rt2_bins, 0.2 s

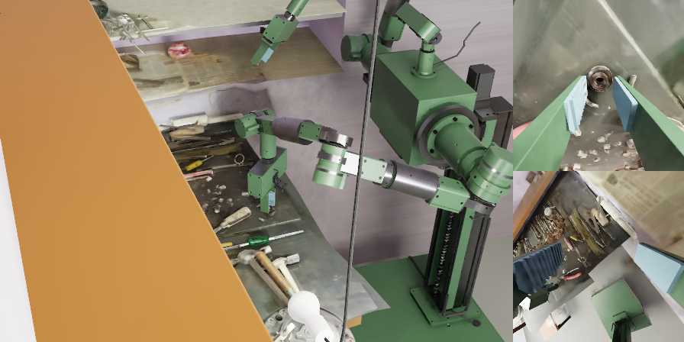R 342 -396 280, 56 -1 -83, -53 -77 -35, 86. L 431 8 27, -1 1 -100, 68 74 0, 31. Camera 860 1476 1220, -21 -79 -58, -97 26 0

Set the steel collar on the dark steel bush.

0 128 128 128 128 128 128 2 136 124 142 128 129 116 181
